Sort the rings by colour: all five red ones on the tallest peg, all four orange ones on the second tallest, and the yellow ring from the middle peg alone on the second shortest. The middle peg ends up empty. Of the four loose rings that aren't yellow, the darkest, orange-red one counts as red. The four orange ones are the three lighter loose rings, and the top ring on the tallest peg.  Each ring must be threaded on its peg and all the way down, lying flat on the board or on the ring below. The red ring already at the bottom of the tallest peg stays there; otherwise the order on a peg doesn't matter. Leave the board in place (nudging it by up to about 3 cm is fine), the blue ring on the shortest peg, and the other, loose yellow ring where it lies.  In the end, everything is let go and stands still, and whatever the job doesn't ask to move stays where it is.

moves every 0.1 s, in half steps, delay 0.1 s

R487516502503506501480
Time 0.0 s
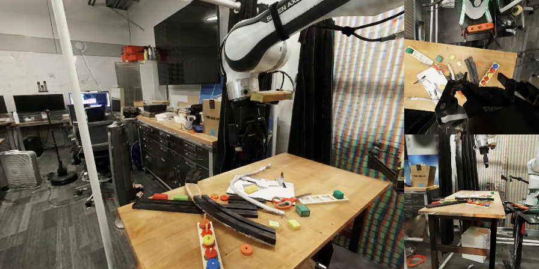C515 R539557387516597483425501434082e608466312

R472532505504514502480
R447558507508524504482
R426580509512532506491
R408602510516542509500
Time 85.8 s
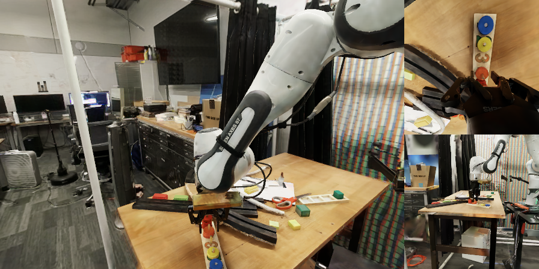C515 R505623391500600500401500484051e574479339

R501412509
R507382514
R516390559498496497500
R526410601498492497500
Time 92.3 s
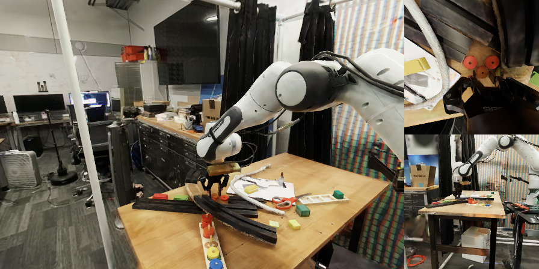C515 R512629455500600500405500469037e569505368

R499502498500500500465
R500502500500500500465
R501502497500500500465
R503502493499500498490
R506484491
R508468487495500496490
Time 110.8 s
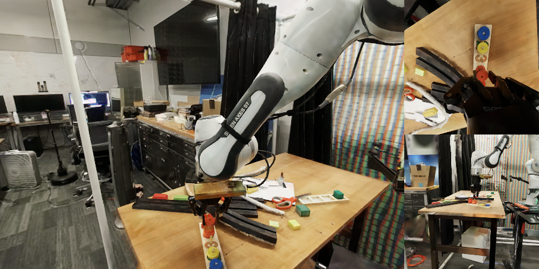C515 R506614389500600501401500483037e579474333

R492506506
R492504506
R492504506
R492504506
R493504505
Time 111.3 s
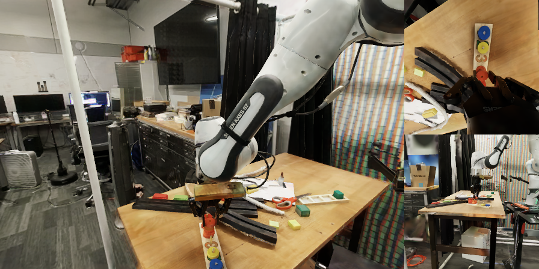C515 R506615389500600501401500483037e579475334

R493502505
R496502501
hold
hold
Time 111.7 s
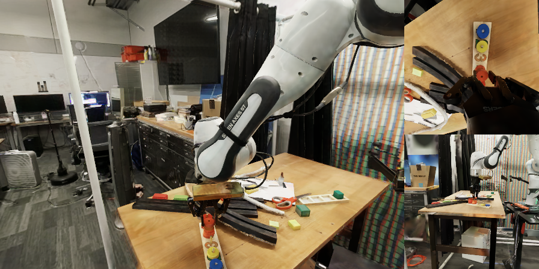C515 R505615390500600500401500484037e578475334

hold
hold
hold
hold
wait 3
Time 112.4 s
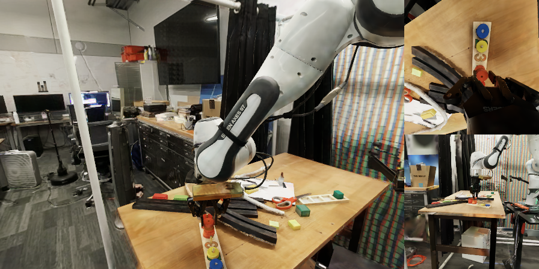C515 R505615390500600500401500483037e577475335

R502502499
R502508496
R502508496
R501510497
R501508497
R501508497
R499506498
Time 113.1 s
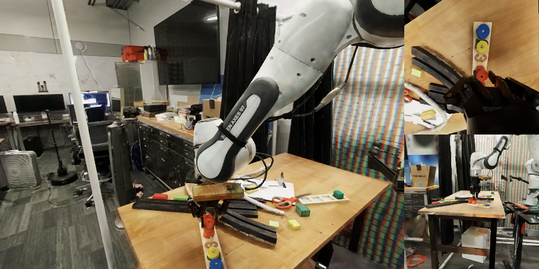C515 R505616390500600500401500483037e577475335

R499506498
R499506498
R499506498
R497504499
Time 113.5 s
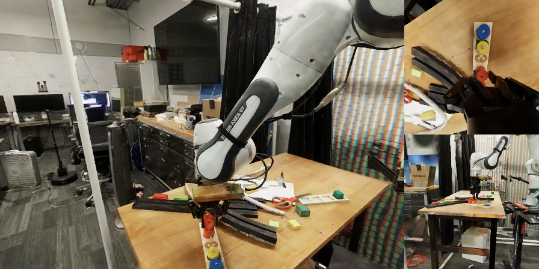C515 R506617390501600500401500483037e577476335

hold
R497504502
R497508502
R496510501
R497512499
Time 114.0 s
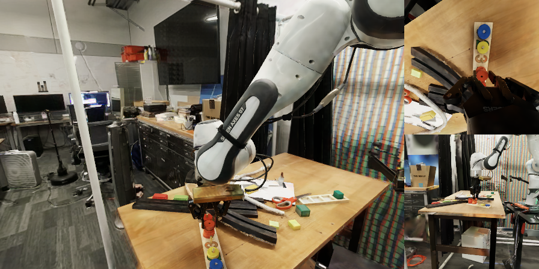C515 R506617389501600499401501483037e577476335

R497508499
R497506499
hold
hold
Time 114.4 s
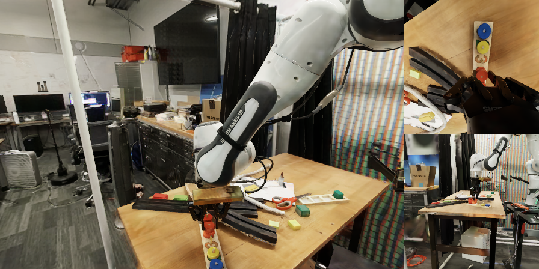C515 R506618389501600499401501483037e576476336

hold
R498500501501502502515
R498500501501502502515
R500498500501502502515
R502496499500502500509
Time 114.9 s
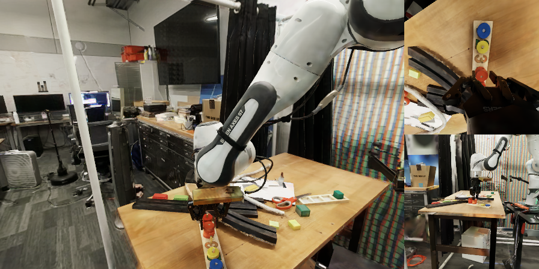C515 R505618390500600500401500483047e576476336

R502474499
R502452499
R510428522
R518406544
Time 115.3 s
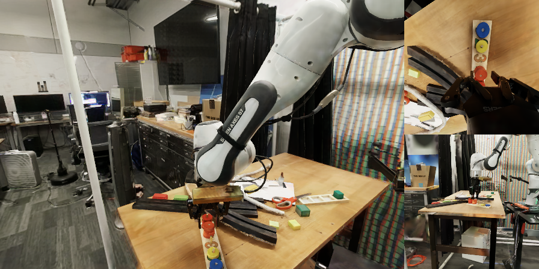C515 R505617390499600500401499483052e577476335

R536418587499478498500
R549436624498454497500
R559464649497438495500
R561484659497430495500
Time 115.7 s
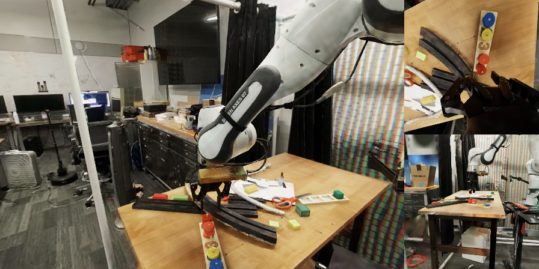C515 R508606403498600502404498471052e581474336

R553496662497426495500
R546504662497422495500
R537512656495424493500
R533518650495426493500
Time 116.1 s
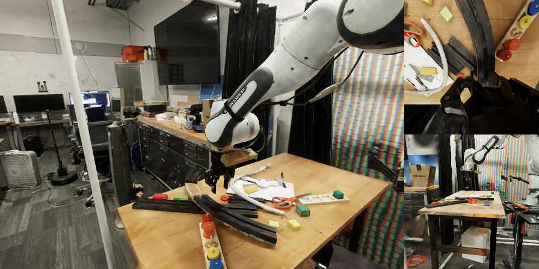C515 R518605427498600502422500438052e581478345

R523534629495436496500
R518548611495446496500
R508556575495464496500
R502558545495480496500
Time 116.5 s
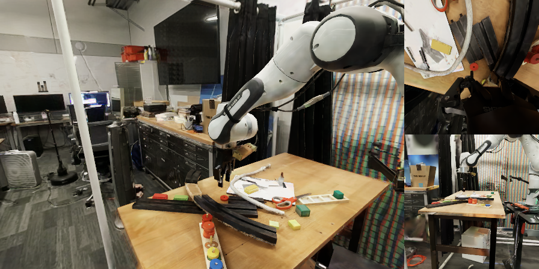C515 R523610446499600502444501417052e579486356

R496538522495490496500
R494516512496494498500
R495498511
R498490511
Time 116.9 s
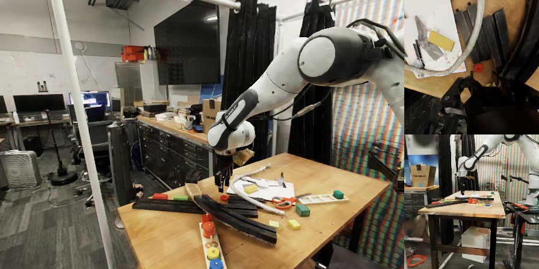C515 R523618449500600500449500414052e577491362

R501488509
R502490506
R504492502
R506496501
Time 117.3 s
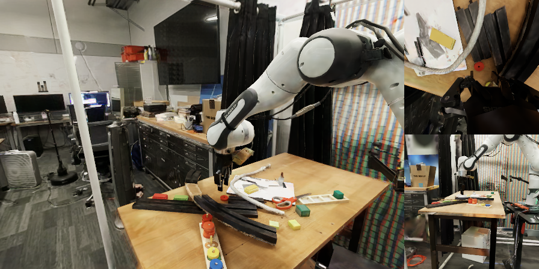C515 R522616450499600501450500414052e577491362

hold
hold
hold
hold
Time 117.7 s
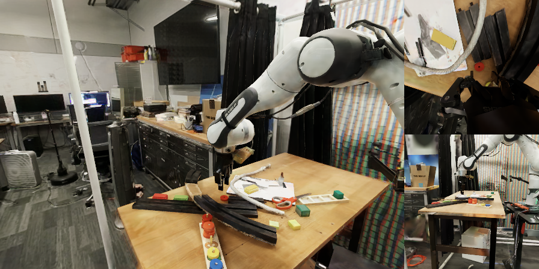C515 R523616450500600499450499413052e577491362

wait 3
R500510500
R502522499
R502536499
R500546500
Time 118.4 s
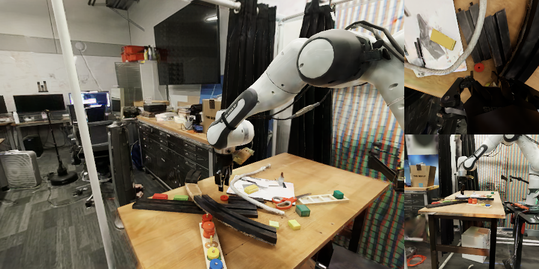C515 R523618450500600499450499413052e577492363

R498550504
R496550508
R494544509505500504500
R494536512507500503500
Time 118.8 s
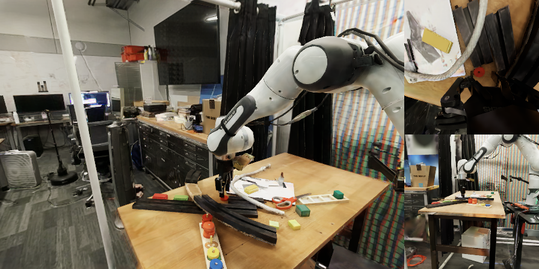C515 R524624449501600497450498413052e576495365

R494526512507500503500
R494520512505500504500
R492512510505502504500
R494506509505502504500
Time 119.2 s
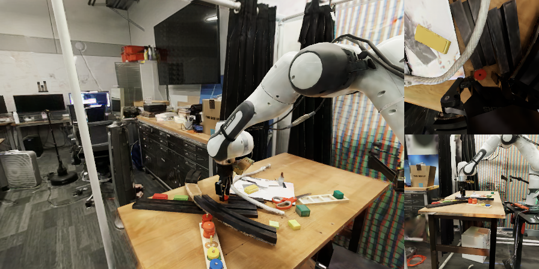C515 R524629449502600497451498413052e575497366

R494502509505502504500
R494502509505502504500
R494502509505502504500
R494502509505502504500
R496502505
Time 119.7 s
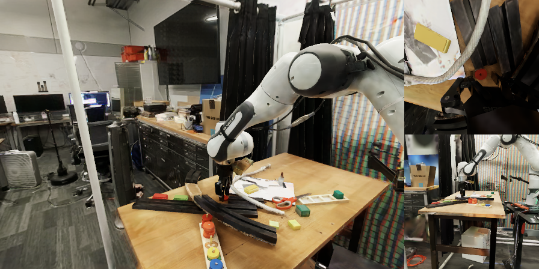C515 R523629450501600498450499413052e575497366

hold
hold
R499500496
R501500494
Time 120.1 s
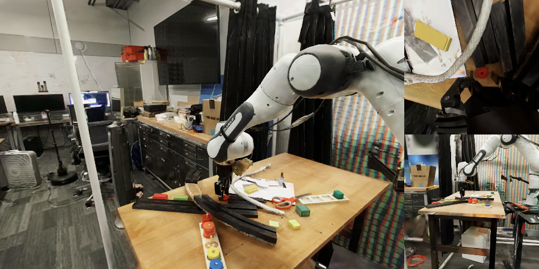C515 R523629451500600500450500413052e575498367

R501500494
R501498494
R501498497
R501496497
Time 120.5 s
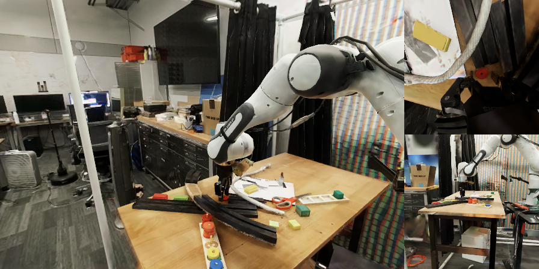C515 R523630450500600500450500413052e575498367

R501496497
R501496497
R502498499500500500460
R500500500500500500460
R500500500500500500460
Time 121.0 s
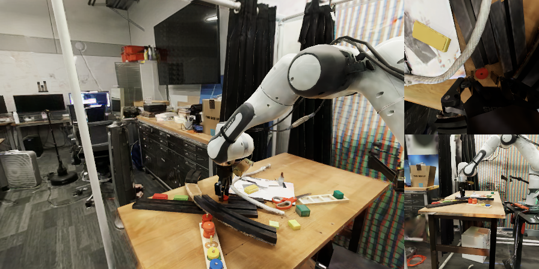C515 R523630450500600500450500414045e575498367

R500500500500500500460
R500500500500500500464
R500500500500500500464
R503500498499500498464
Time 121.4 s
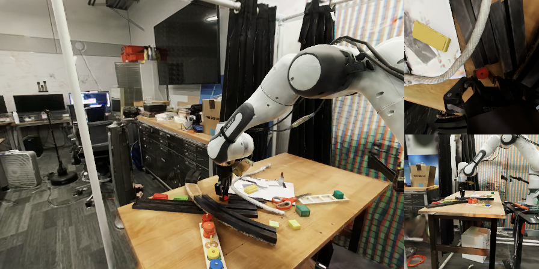C515 R523630450500600500450500414037e575497366

R504500495
R506484491496500498490
R508468487
R508436490
R508410490496504498490
R504390481496520498490
R501380470496538498490
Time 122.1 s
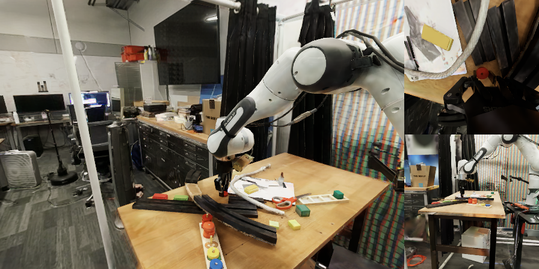C515 R523622451499600500448500414037e576494364

R487396431495552496490
R474416399497560495490
R463448365497566495490
R458472347497570495490
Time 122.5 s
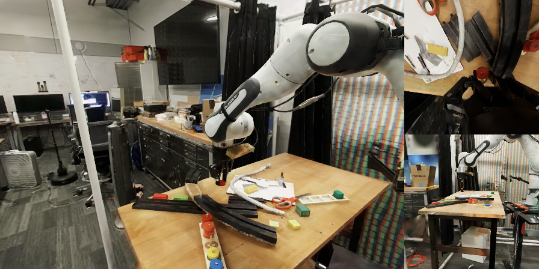C515 R518607444498600500428499431037e578486355

R459486341497574495490
R460492346499574496490
R462498361502568499490
R465504371503562498490
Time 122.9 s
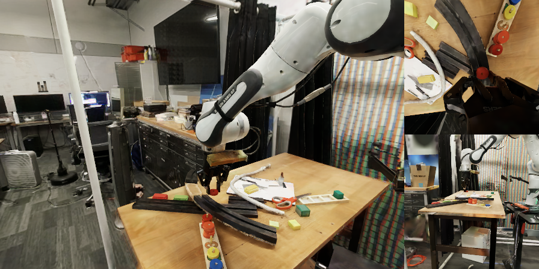C515 R509606420500600498408499462037e577479344

R476518398503542498490
R483530422503524498490
R494536460504510499490
R504538488503504498490
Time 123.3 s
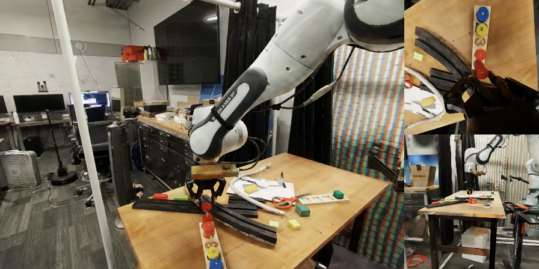C515 R503609402499600498402499482037e577477338

R507526503
R502516511
R499510513
R497506514
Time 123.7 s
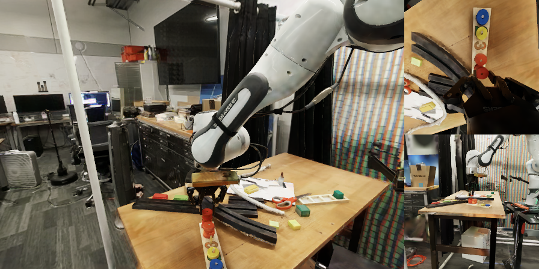C515 R504612400499600499401499484037e576477337

R497506514
R499506513
R499506513
R495506511
R494502509
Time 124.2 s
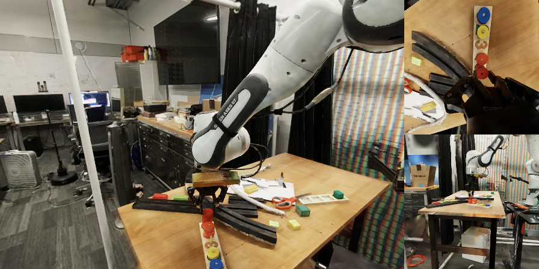C515 R504612401500600499401499484037e576477338

R493500505
R497500502
hold
hold
